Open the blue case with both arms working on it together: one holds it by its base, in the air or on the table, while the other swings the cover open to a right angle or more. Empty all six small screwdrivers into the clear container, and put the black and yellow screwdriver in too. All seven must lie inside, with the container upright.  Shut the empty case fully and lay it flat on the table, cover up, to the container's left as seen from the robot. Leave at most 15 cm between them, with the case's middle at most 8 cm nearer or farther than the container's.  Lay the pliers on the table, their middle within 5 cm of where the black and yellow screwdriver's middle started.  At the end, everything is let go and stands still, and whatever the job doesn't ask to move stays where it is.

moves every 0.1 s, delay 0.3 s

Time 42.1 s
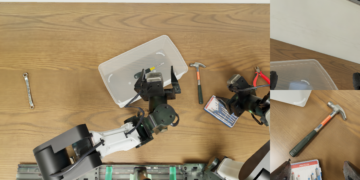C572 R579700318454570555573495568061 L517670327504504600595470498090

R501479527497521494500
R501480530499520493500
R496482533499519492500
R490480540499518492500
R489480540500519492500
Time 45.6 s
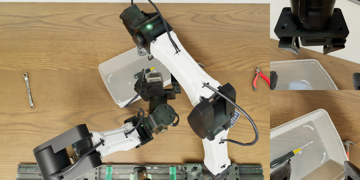C572 R520679354527586543595470501061 L517670327504504600595470498090

R501494503
hold
hold
hold
hold
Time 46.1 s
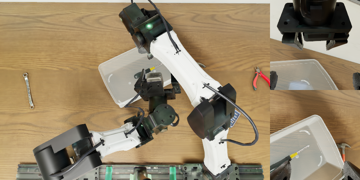C572 R521677356530583547594467498061 L517670327504504600595470498090

R514502502
R529504505
R536506502
R545500499498496500500
R544495497500492503500
R538494494499490504500
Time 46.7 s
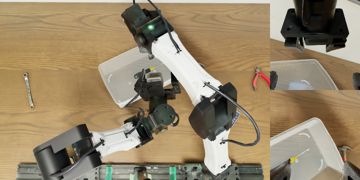C572 R524680358530583547594467497061 L517670327504504600595470498090

R538498490498488505500
R537504487498485506500
R532507485497485505500
R531507481497483505504
R529508479498482507500
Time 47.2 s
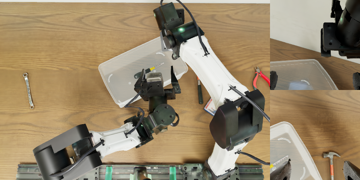C572 R541681360525582551596472498061 L517670327504504600595470498090

R526508478498483507500
R524508475499483507500
R521510472499481508500
R518510472499482507500
R517509470500482508505
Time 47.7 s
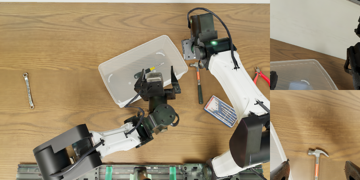C572 R557684355513583554597478510064 L517670327504504600595470498090

R515510467501481508505
R512510468501482508500
R510509468502481509500
R509510466503480509500
R507509467503481509500
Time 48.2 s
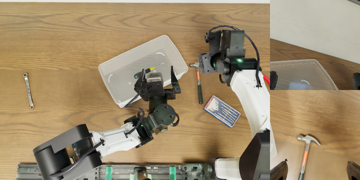C572 R570689345500584554597486522068 L517670327504504600595470498090

R505508467504481509505
R505509466505480510505
R504508467505481509500
R503508466505480509500
R503508464506479510500
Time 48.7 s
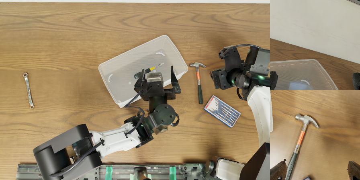C572 R578694334487583554594493533070 L517670327504504600595470498090

R503506468507481509500
R503507469508480509500
R503510468507480510500
R503511471507482509500
R506507474510481508506
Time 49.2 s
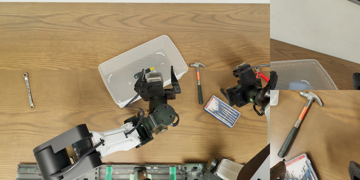C572 R587698321473581552590501544072 L517670327504504600595470498090

R508504477512482508506
R512502481513483506500
R508497492514487503500
R506495495514488501500
R505495494512490503500
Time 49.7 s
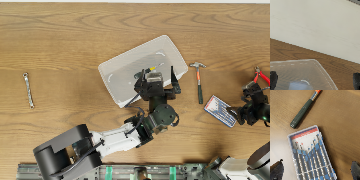C572 R593705305454577543580515558078 L517670327504504600595470498090

R506497493510492504500
R506498495510494503500
R504497497510495502500
R503496497509496503500
R502496497508496503500
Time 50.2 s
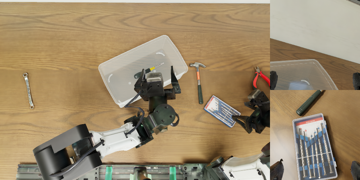C572 R597707300446573542572515568078 L517670327504504600595470498090

R503497498507497503500
R503497498507497503500
R502497499506498503500
R501496500506499502500
R499495501505500502500
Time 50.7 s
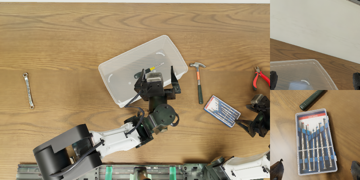C572 R599708297443571541568513572078 L517670327504504600595470498090

R499495502504500502500
R498495502504501502500
R498495502504501502500
R498496502504501502500
R498496502503501502500
